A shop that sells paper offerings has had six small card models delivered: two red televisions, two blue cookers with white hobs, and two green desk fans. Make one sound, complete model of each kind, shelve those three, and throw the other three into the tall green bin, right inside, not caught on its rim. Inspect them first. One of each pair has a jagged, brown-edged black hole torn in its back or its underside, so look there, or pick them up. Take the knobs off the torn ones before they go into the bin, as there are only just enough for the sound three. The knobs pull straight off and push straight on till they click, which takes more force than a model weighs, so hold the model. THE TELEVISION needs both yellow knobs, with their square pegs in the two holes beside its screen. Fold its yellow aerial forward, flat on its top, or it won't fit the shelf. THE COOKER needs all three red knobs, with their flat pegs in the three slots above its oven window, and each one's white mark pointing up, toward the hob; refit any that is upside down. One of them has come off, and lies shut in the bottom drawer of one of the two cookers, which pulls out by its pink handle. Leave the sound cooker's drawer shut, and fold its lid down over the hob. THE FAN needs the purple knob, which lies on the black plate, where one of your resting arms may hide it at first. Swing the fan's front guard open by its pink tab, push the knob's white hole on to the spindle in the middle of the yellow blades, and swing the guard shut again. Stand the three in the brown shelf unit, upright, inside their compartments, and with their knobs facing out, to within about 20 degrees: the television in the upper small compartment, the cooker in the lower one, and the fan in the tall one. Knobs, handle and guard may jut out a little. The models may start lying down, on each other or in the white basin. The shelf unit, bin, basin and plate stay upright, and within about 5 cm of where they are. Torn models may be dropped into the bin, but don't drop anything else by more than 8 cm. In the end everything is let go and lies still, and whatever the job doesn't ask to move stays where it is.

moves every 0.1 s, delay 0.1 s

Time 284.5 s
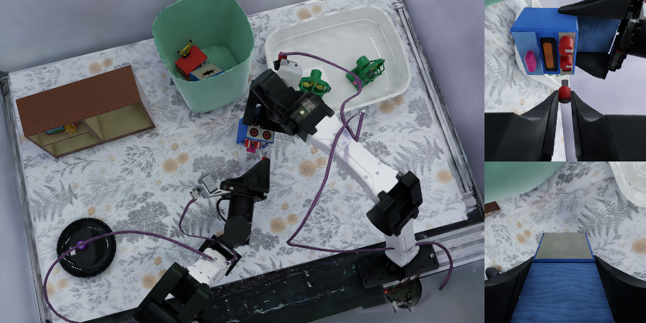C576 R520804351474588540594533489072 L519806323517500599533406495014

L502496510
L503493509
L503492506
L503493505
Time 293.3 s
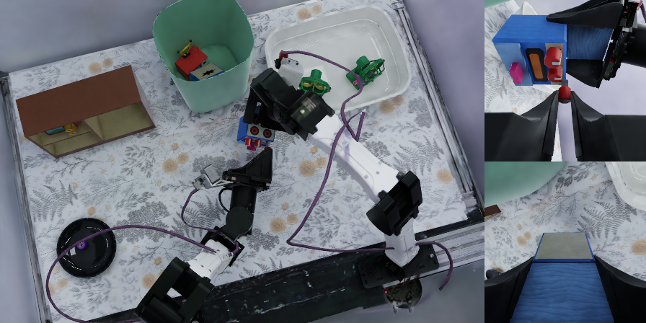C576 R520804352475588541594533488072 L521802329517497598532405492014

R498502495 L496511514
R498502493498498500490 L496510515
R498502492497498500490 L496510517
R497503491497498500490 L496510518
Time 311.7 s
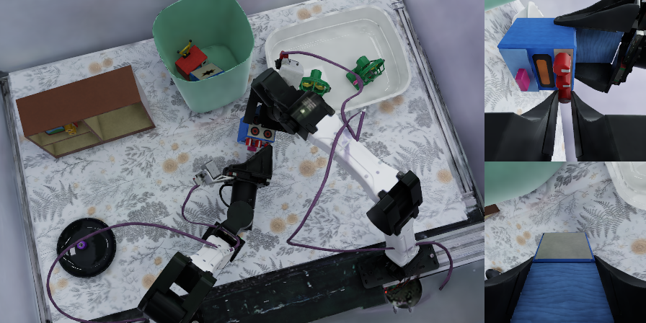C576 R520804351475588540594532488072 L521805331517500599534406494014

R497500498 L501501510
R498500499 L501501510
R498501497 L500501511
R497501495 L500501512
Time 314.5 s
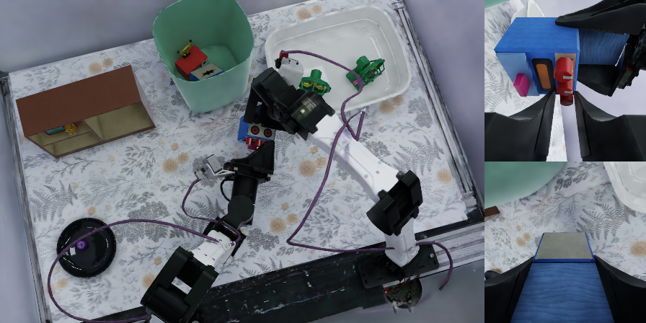C576 R520804352475588541594532488072 L522806333519500598534406494024

L497498480
R500499502 L497498481
R501498507 L496497483
R502497510504501500490 L496496483
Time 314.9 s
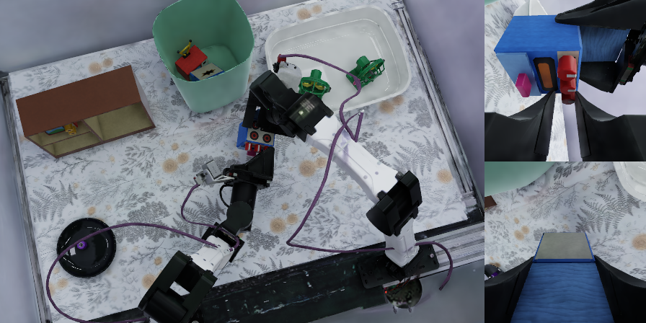C576 R519805348474590536594532488072 L522807329520501598534406494024

R502497512505502500490 L496496483
R503497513505502500490 L496497483
R504497514505502499490 L496497486
R503497513505502499490 L497497489
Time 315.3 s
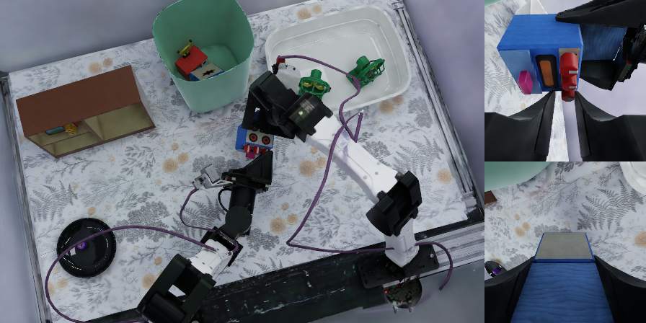C576 R519805348473590535594533489072 L521806327519500598534406494024

R502497512505501499490 L497497490
R501497510505501500490 L498497491
R500497508503501500490 L498496491
R500498506 L498496491
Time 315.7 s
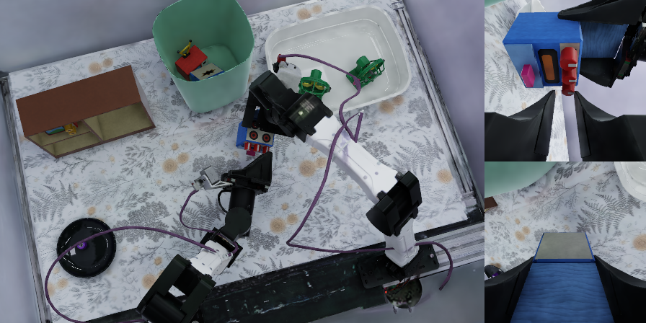C576 R519805349474589538594533488072 L521807327519501598534406494024

R501499503 L499495492
L499494496
R502504500 L500494499
R502504499 L500496500
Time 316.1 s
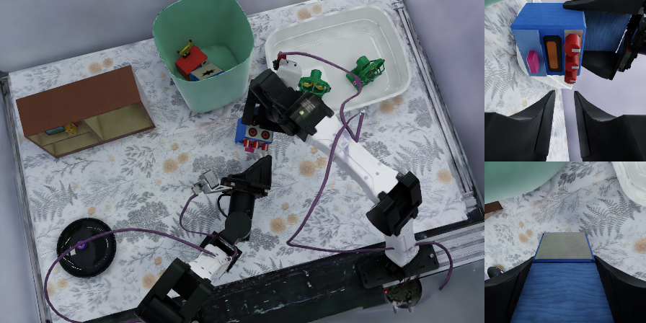C576 R519803351473588540594534489072 L520806325518500598534406494024

R501504499
R501504498
R500504498
R500504498
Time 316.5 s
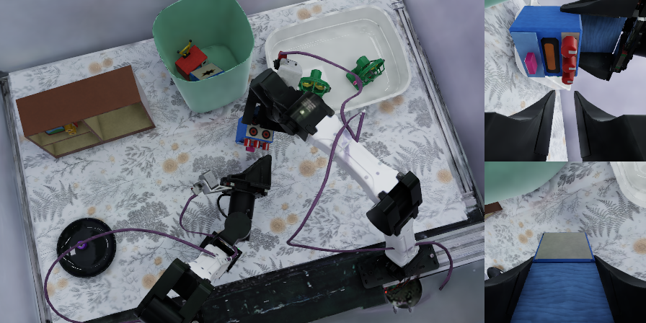C576 R519803351474588540594533489072 L520806325518500598534406493024

R500504498
R500504498
R500504498
R500504498
R500503498
R500501498
hold
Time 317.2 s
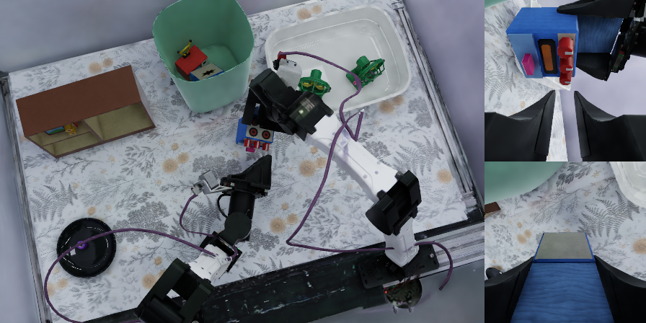C576 R519804351474588540594533488072 L520805325518500598534406493024

hold
hold
hold
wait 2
L503501499498500505540
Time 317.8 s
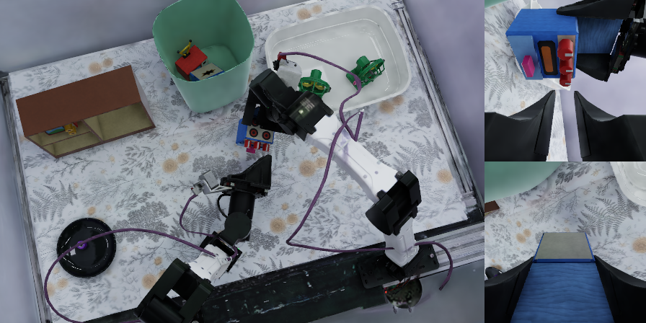C576 R519804350474588539594532488072 L520805325518500598534406493024

L505501499496501511540
L507503498495501517540
L508506499494501521531
L508510500494501525527
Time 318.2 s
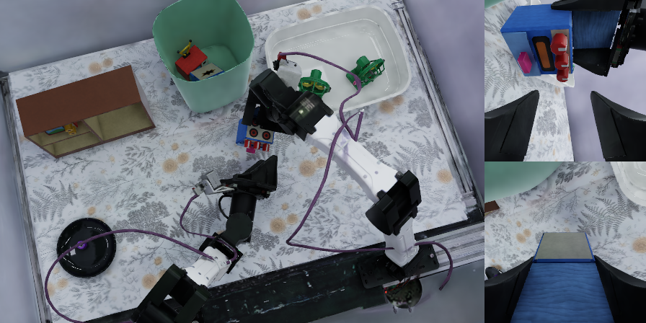C576 R519804350474588539594532488072 L521805324519502598541409494072

L506515500493500527514
L502517500494499529500
L499517500496499530500
L495516500498499531500
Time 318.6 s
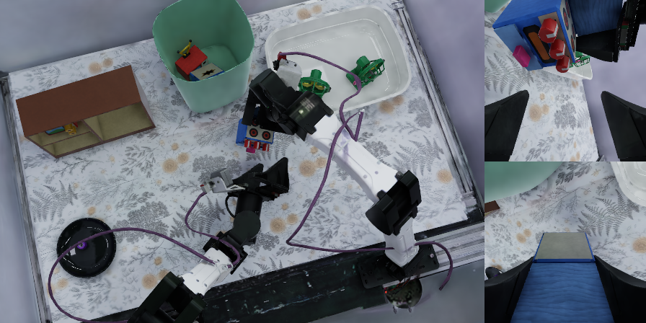C576 R519804351474588539594533488072 L524807322521510597560420495092

L492515500499499531500
L489513501501499531500
L488511502503499530500
L485510503505499530500
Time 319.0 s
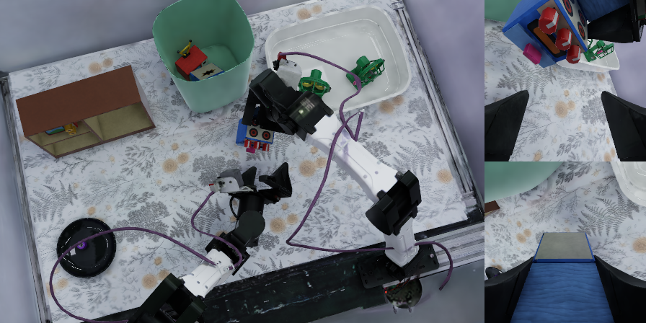C576 R519804351474588539594533488072 L522812321519515597580440494092

L482511504505499530500
L480511504505500530500
L478512504505500530500
L478510505505499530500
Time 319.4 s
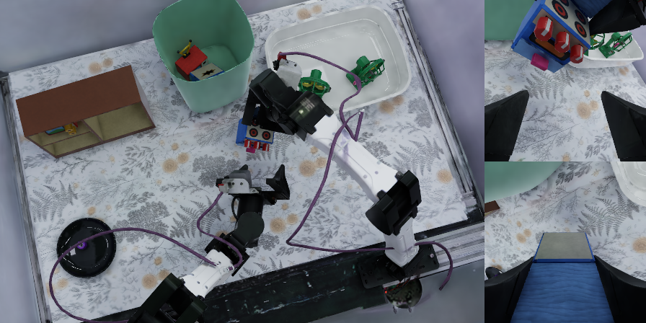C576 R519804351474588539594533488072 L518813321517513598593464489092

L479507507505499530500
L482503508505498529500
L484502508505497530500
L488500508505496530500
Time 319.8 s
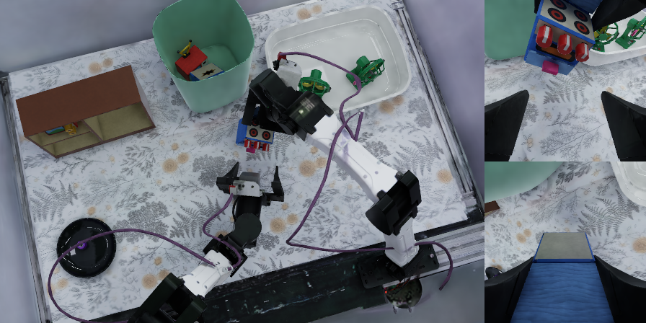C576 R519804351474588539594533488072 L514813322515511598599494485092

L491498508505496530500
L496495510504497529500
L500493512504498529500
L502494511502499521500
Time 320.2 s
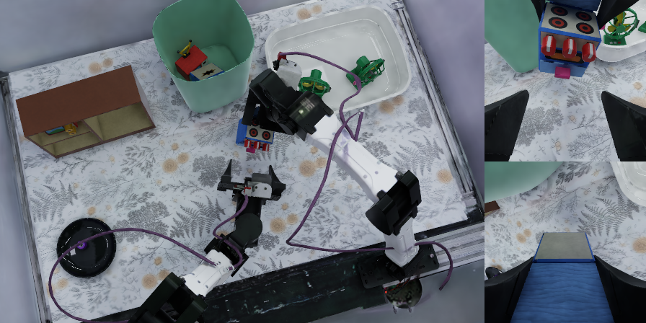C576 R519804351474588539594533488072 L511811323512509599598518487092

L500501508500498515500
L499508506498498509500
L499510505497498506500
L500510505497498503500
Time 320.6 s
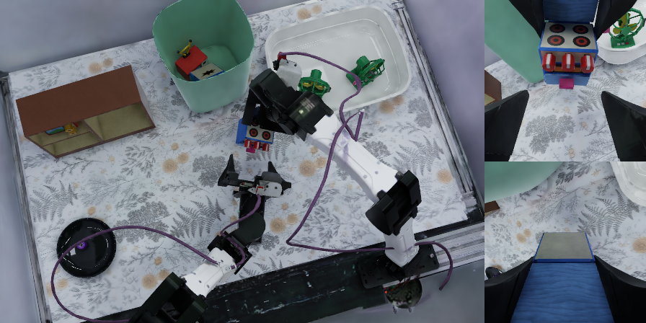C576 R519804351474588539594533488072 L511808325511506599594531488092

L501510505497498502500
L501509504498499502500
L501507502
L499503501
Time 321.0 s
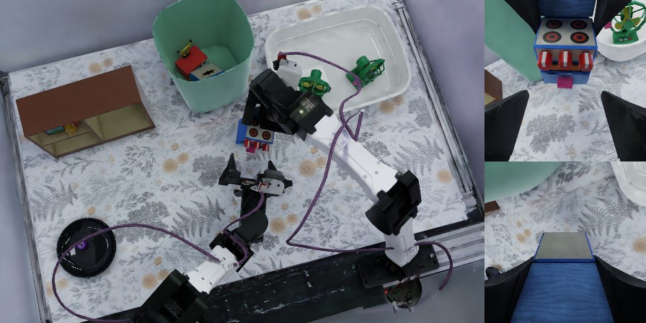C576 R519804351474588539594533488072 L511810326510509599593534488092

hold
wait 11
L501499511
L502500521
L502500523499500499500
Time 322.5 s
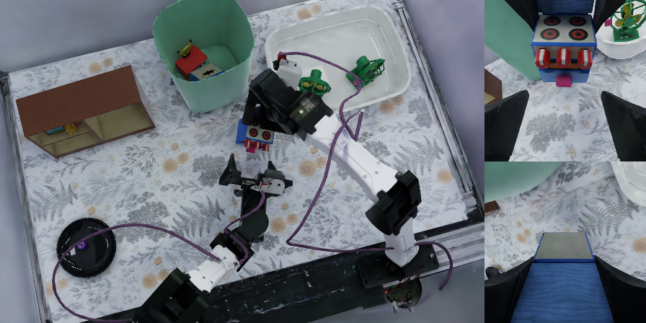C576 R519804351474588539594533488072 L512810327510509599593533488092

L499501525
L498502521
L499505519
L499508514497501501500
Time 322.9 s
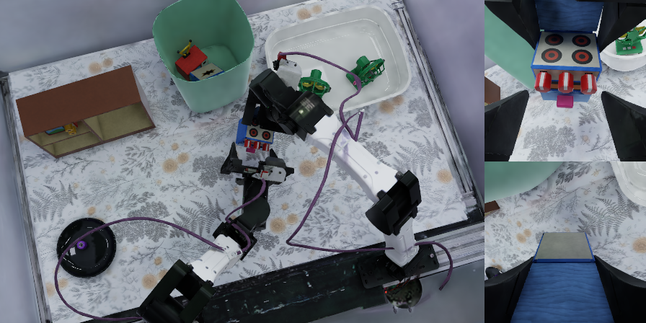C576 R519804351474588539594533488072 L512808333508507599594532490092

L498510512497502502500
L498508511497502502500
L498506513497501501500
L498506512
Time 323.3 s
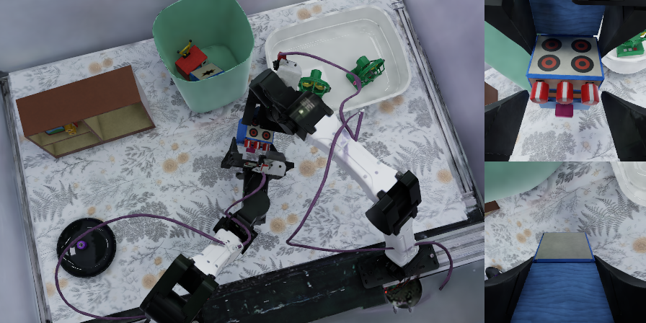C576 R519804351474588539594533488072 L513809336509508599594532489092

L498506510
L498508509497501501500
L497508508497501501500
L497507507
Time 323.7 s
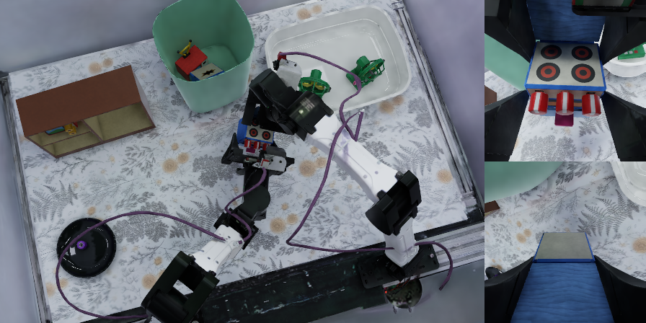C576 R519804351474588539594533488072 L513809338509508599594532488092

L497506505
L497506504
L497506503
L497506503
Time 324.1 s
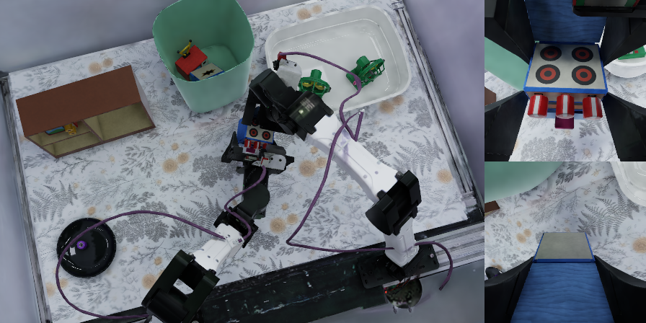C576 R519804351474588539594533488072 L513809339510508599594532488092

L497506503498500501460
L498504502499500501460
L500502501499500500460
L498501500499499500460
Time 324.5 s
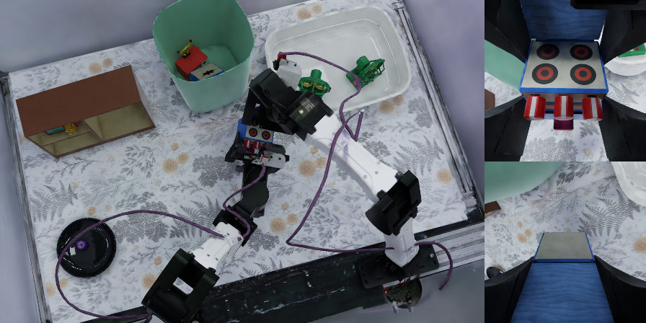C576 R519804351474588539594533488072 L513811340511510599593533486072

L498501500500499500460
L498501500500499500460
R501501500500499500521 L498501500
R501501500500499500521
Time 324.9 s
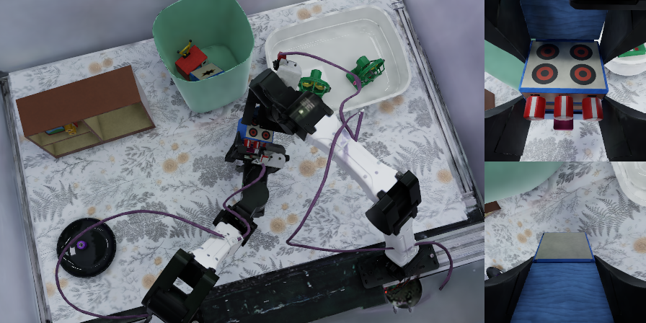C576 R519804351474588539594533488072 L513811340511510599593533486072

R501501500500499500520
L500498500
L502493500
L502492500502500498490
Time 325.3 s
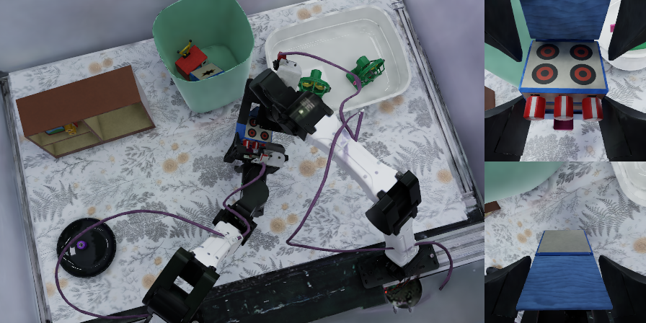C576 R519804351474588539594533489091 L512813340510513599593534486072

L502492500502500498490
L502492500
L502492500
L502492500
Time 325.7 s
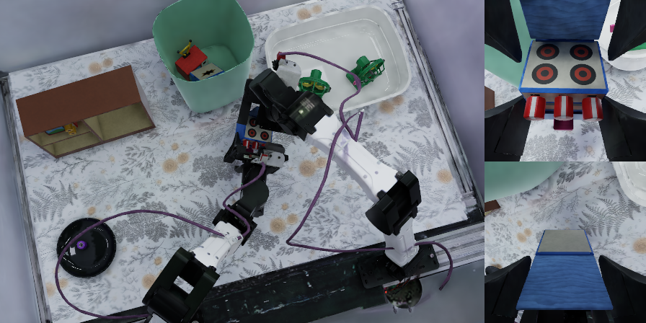C576 R519804351473588539594533489091 L512813340510513599593534486072

L502493500
L502493500
L501493500
L501493500
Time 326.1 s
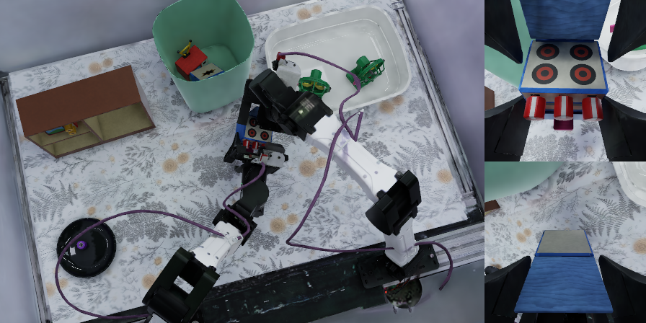C576 R519805350474588539594533489091 L512813340510512599593534486072

L501494500
R501498500 L501494500
R501498500 L501495500
L501495500
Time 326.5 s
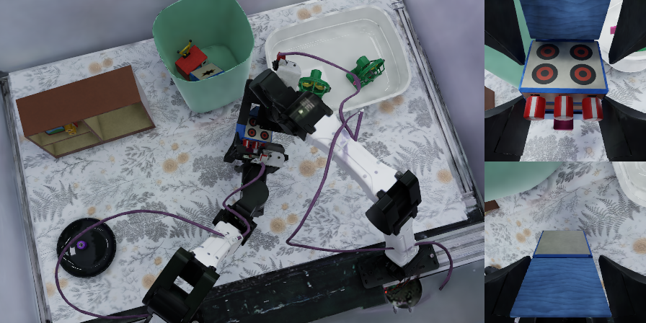C576 R519805351474588539594533489091 L512812340510512599593533487072

L501496500
L500496500
L500497500
R500498500 L500498500
hold
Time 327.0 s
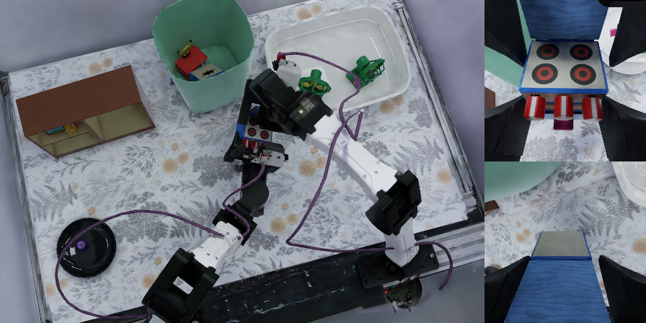C576 R519805351474588539594533489091 L512811340510511599593533487072

hold
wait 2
R501495498
R502491496
R505483492
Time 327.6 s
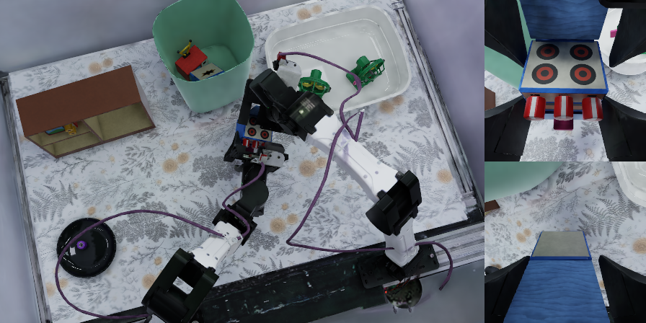C576 R519804350473588539594533489091 L512811340510511599594533487072

R508475488
R509468484
R509463483
R509463482
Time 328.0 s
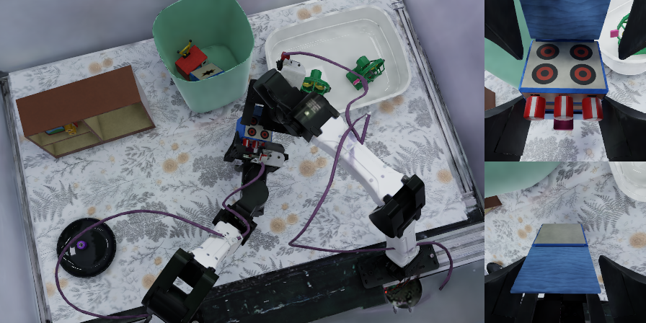C576 R521799348473588539594533489091 L512811340510511599594533487072

R510466480
R507478483
R505489486498501498500
R502497490498501498500 L492514500500501503490
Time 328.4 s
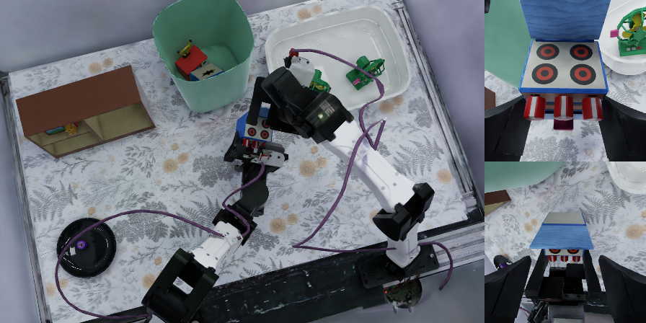C576 R524788346472587541593535490091 L512811340510511599594533487072

R500501493498501498500 L485527501501502506490
R499501494 L487527500500503506490
R499500495 L483541490500505511490
R498500496 L484551480500508516490
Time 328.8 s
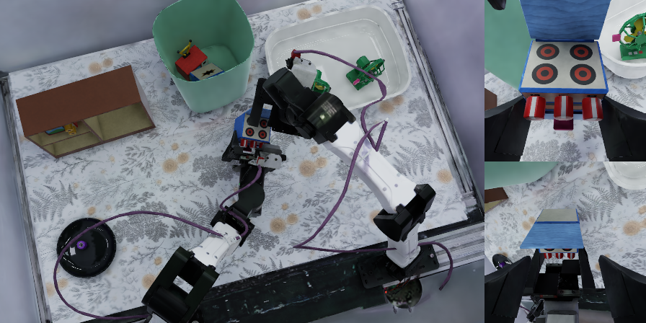C576 R525788344473588539594534489091 L510812340510507599593534488072

R498499498 L488545480500508514490
R499500503496499504500 L494532475502510515490
R502501508491498508500 L499511472506511515490
R502504509487497511500 L501493478508511513490
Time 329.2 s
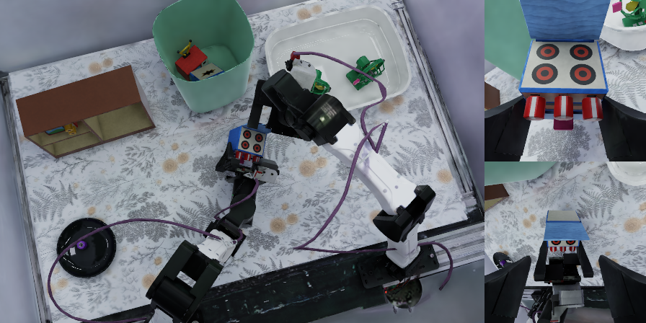C576 R524787343472588539593535489091 L507821335515508599589543483072

R504506510486497511500 L503483486508510512490
R502511507487496509500 L506471496508509508490
R498515503488494507500 L506471498507508506490
R496514501490494505500 L504484498504506506490
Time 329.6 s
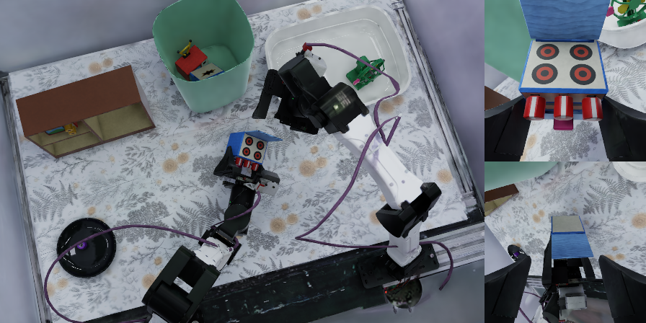C576 R526785345463587532589544484091 L507815331522502598583552481072

R499518502488493507500 L502497499501505506490
R501521503486494509500 L501506499499504506490
R502521504486494509500 L501508499498503505490
R501524502486494509500 L500508499498502504490
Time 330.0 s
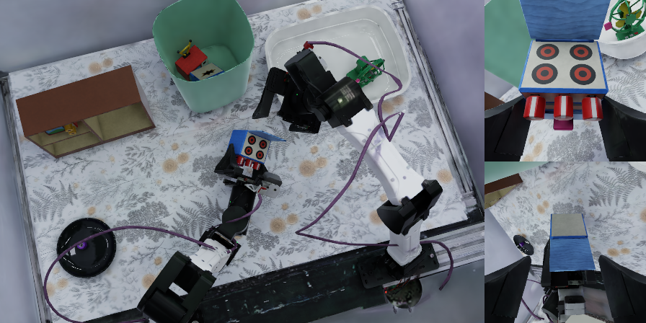C576 R526787345456587524586548482091 L508811331525498597582553480072

R497522500487493509500 L499508500498502504490
R495523498487493510500 L499508500498502504490
R495522499488493510500 L498508500498501503490
R496520501491494508460 L497507500
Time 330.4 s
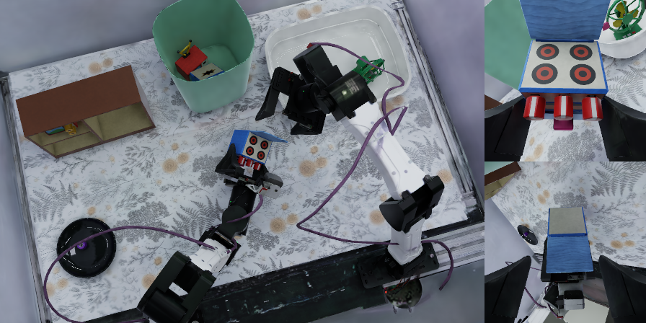C576 R527790343449585512582553478091 L509811331527499596580555478072

R496516503494495506460 L498506499
R496513504497496504460 L498506499
R497514505497496503476 L498505499
R498514505497497502480 L498504499
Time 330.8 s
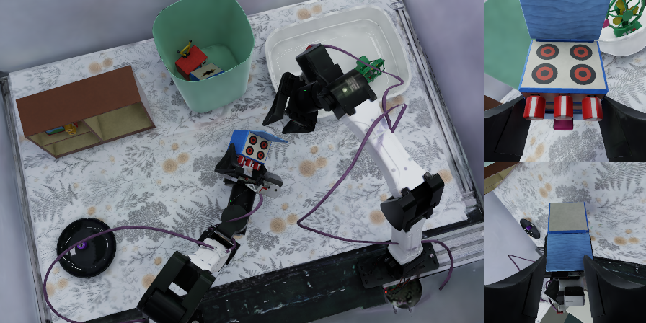C576 R526791343446583509581555478040 L508812331527500596580556478072

R498515505497497502490 L499504499
R499514505497497502500 L499504499
R500511504 L499503499
R499505502 L499503499
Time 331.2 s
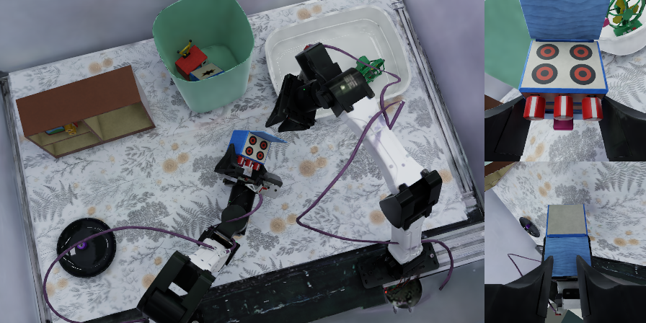C576 R526794344444583506580555478031 L508812331527500596580556478072

hold
R499497499
R500498498
R500498498
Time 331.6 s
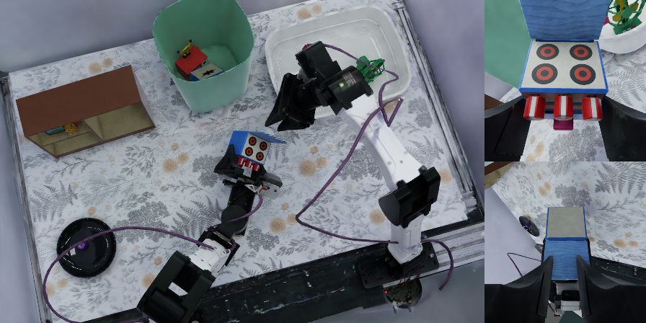C576 R525795344443582505580556479031 L508813331527501596580556478072

R501498498
R501498499
R500498499
R501498499
R500498499
R500498499
R500498499
R501498499
R500498499
R500498499
R501498499
R501498499
R501498499
R500498499
R500498499
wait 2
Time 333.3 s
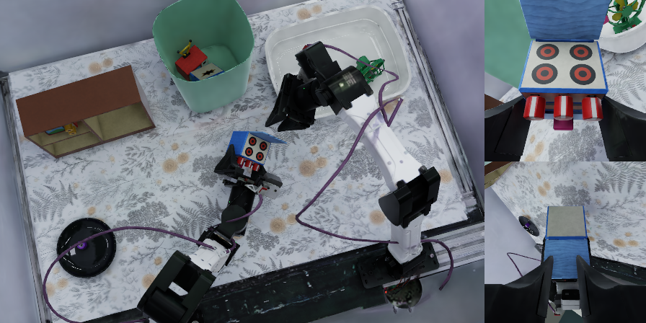C576 R526795344444582505580556479031 L508813331527501596579556477072

R501498500
hold
R500498501
hold
R498501492
R496503485501501501500
R494504478
R489504475
R484506479502500502500
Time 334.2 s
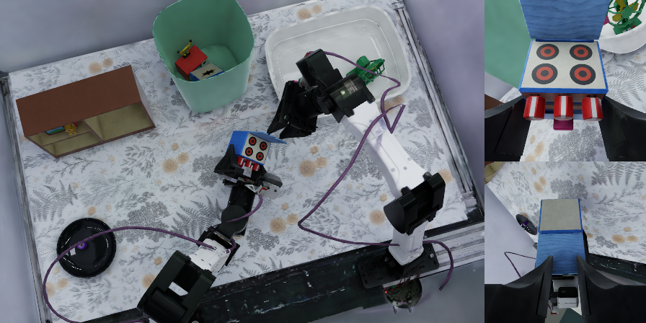C576 R526795339444583504581555478031 L508813331527500596580556478072

R483512482
R481518487
R480522490
R479524495
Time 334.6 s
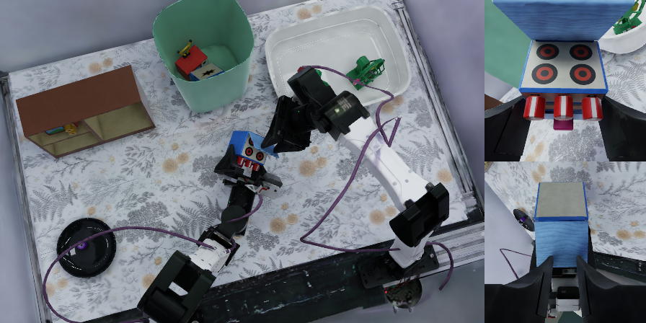C576 R521798331444583504581555479031 L508813331527500596580556478072

R479525499501502502500
R482521504502502502500
R486517507502502502500
R488515508
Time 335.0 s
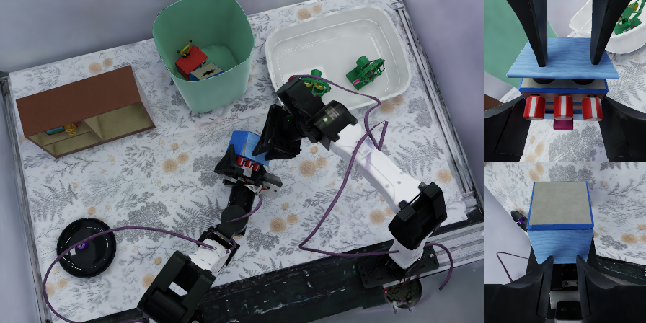C576 R518803329444583505580556479031 L508813331527500596580556478072

R490517508
R491518505
R493518504
R494518503
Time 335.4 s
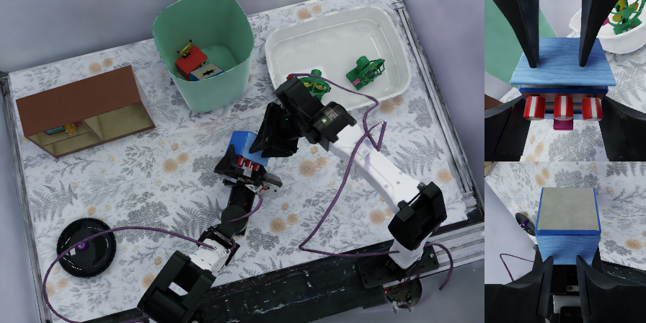C576 R516802331442581507579558480031 L508813331527500596580556478072

R495518503
R496518502
R496518502
R500511500
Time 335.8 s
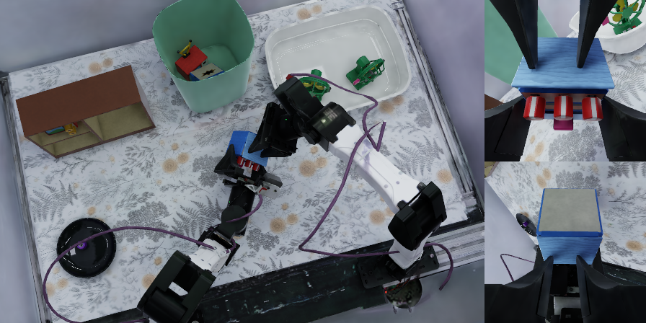C576 R515803331442581508579558480031 L508813331527500596580556478072

R505501498
R510490495
R514483493 L500498500
R517477490 L500498500
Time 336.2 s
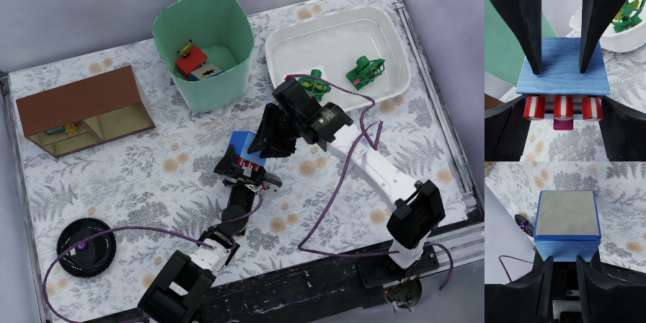C576 R515805331443582507579557479031 L508813331526501596580556478072

R518469489 L500498500
R516468492 L500498500
R512469496502499503500 L500498500
R510475498503499503500 L500498500
